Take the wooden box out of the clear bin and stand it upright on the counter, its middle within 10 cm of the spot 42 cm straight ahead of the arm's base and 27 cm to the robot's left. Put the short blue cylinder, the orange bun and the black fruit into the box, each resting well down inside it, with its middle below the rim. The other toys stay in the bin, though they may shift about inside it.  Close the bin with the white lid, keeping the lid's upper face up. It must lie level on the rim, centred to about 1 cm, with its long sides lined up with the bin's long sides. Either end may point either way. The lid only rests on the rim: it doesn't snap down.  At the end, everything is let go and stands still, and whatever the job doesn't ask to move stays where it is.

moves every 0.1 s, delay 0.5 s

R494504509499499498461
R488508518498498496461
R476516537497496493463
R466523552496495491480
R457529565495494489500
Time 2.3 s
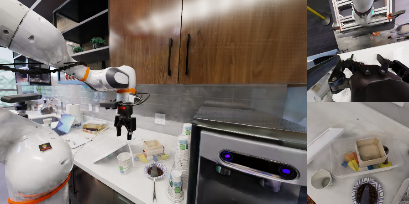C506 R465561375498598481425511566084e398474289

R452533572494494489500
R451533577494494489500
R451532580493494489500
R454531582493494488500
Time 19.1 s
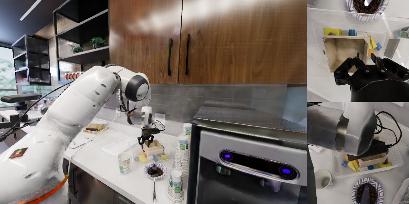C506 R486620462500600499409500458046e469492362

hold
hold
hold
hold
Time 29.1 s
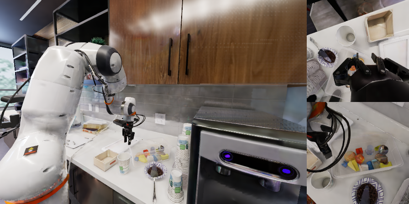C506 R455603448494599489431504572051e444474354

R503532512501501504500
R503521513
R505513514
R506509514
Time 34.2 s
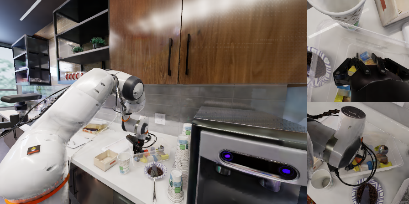C506 R469637449482597487440500580051e463494370

R500498498
R500498498
R500498498
R500498498500500500460
R500498498500500500460
R500498498500500500460
R500498498500500500462
R500498498500500500462
R500498498500500500462
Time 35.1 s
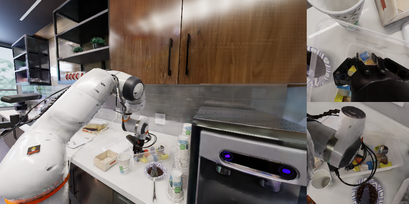C506 R469637450482597487440500580050e463495370

R499499498
R499499498
R499500498
hold
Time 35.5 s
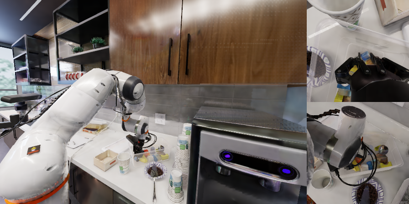C506 R469637450482598487440500580038e463494370

R500487499
R500475500
R500451500
R497431499
R491417497500500502490
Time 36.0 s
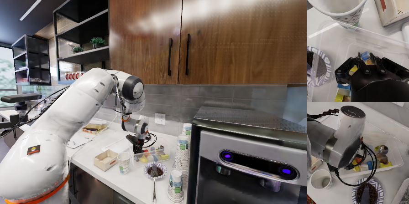C506 R469637449482598487440500580038e463494369

R486412495501498502490
R468428491503494502490
R452446488506491502490
R429471484509487502490
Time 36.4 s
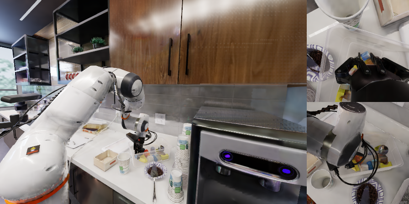C506 R470631450484598487440501580038e461490367

R415488481511485502490
R408497481514483502490
R407499480515482502490
R412499481515482502490
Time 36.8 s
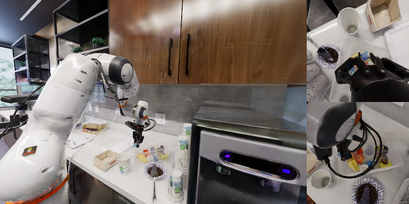C506 R467607450485598489439499579038e451479358

R416499483515482502490
R433512489513485501490
R448526494511488501490
R467543499507493502490
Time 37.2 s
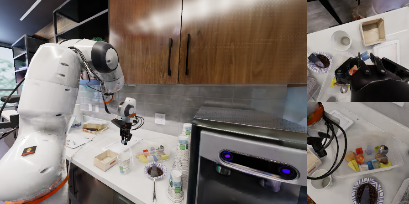C506 R442603446484599497428490568038e438471350

R479556504504496504490
R482558506502498505490
R481557507500500506490
R478550506500500505490
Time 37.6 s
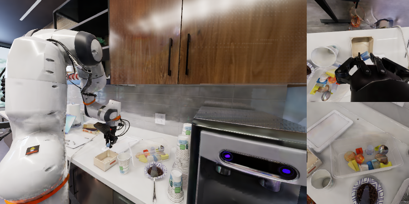C506 R418606439483598507417482553038e427467345

R476543505500500504490
R480534507
R484528509
R489519511
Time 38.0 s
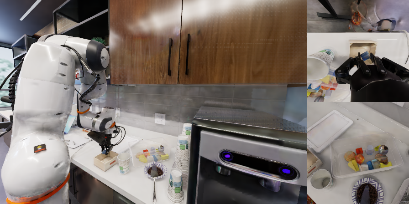C506 R413618436484598510414481548038e431470352

R492513513
R494508514
R494506514
R494505513
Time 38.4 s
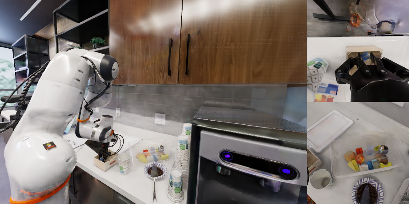C506 R409630433481598510415479548038e436476363

R494506512
R494506511
R496506508
R498504504
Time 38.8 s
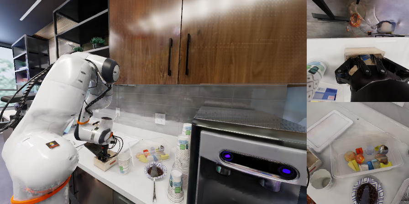C506 R408633433481598510415479548038e436478366

R499502501
R501499500
R501497499
R501497499
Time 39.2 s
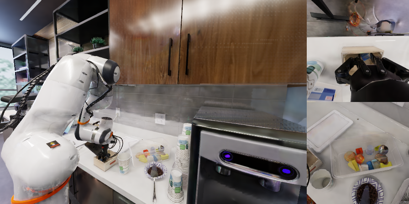C506 R407633436481598510415478548038e436479367

R501497498
R501497498
R501497498
R501497498
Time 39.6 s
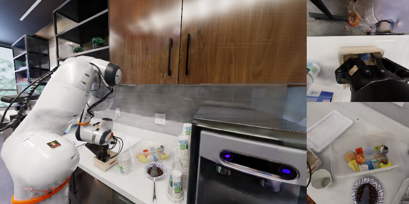C506 R406635437480597510415477548038e437481369

R501497498
R501497498
R501497498500500499514
R501497498500500499511
R501498497500500500511
R500499497500500500506
R500500497
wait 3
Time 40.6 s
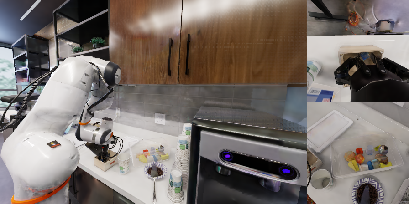C506 R406634437480597511415477548046e437481369

hold
hold
hold
R500488501
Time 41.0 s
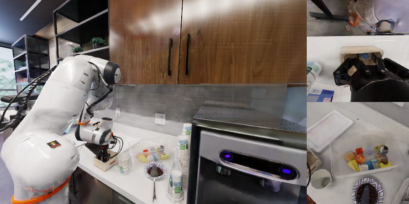C506 R406634436480597510415478548049e436480368

R500476501
R501452500
R504433497
R516427497498495498500
R528428498499489496500
R550447504502479494500
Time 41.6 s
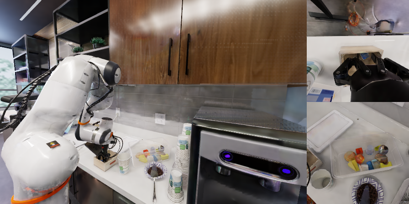C506 R406633437480597511415477548049e436479366

R563464513504471495500
R574479523505464497500
R578489531505460501500
R582496536506457503500
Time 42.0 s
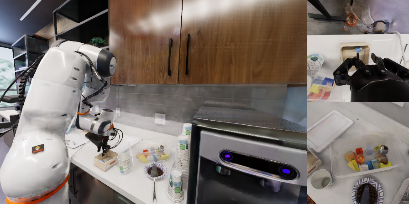C506 R406616438478597512415475547049e434472354

R583501539506456505500
R581505542506455507500
R581507543506455508500
R574512542505458509500
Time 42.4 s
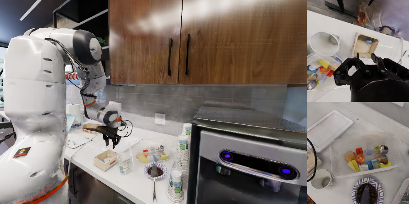C506 R426605439485598510404483521049e429467344

R569517541505461509500
R548533535504469508500
R530546531503476508500
R510550523502484507500
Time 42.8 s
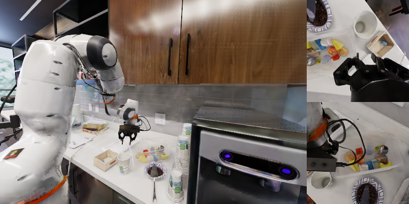C506 R453603446484598508404486478049e443471347

R497548517500490505500
R495533513500493504500
R497520512501495502500
R501510511501496501500
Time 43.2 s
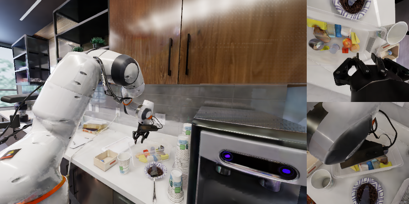C506 R473606454478597505418485445049e461481352

R504507510
R504507509
R504508507
R502508506
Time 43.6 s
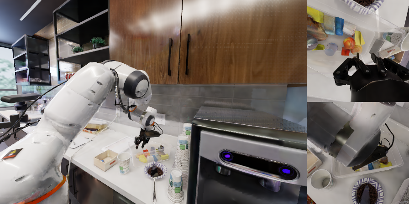C506 R473617457473596503424481438049e469489357

R501508505
R500506503
R500503501
hold
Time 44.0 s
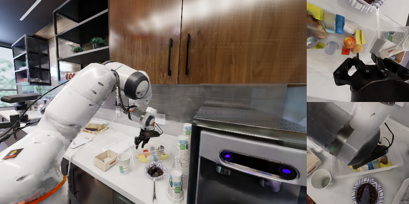C506 R474617458474596504425482437049e470490358

R500497498
R500496497
R499497497
R499497497
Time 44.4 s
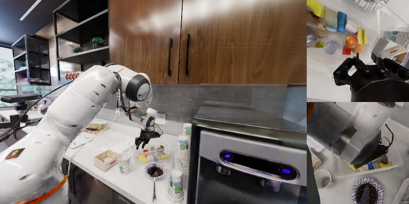C506 R474620460473596504426482435049e471492360

R499497498
R499497498
R499497498
R499497498
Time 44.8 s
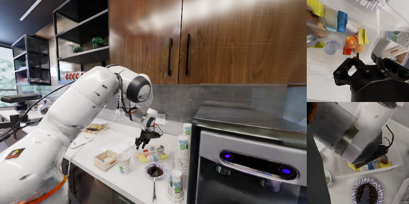C506 R474620460472596504426481435049e471493360

R497509499501501498533
R494520499501501497533
R492532500502502497531
R491540503502502497518
R492541506502503498505
R493539508502503499500
R498532510504504499500
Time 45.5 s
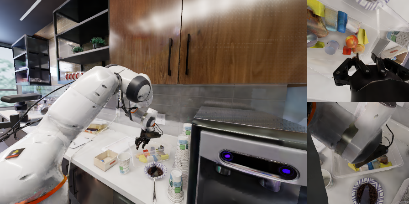C506 R474620460473596503426481435057e471493360

R502525511505504497500
R505518511506504496500
R506515511506505495500
R505513510506505494500
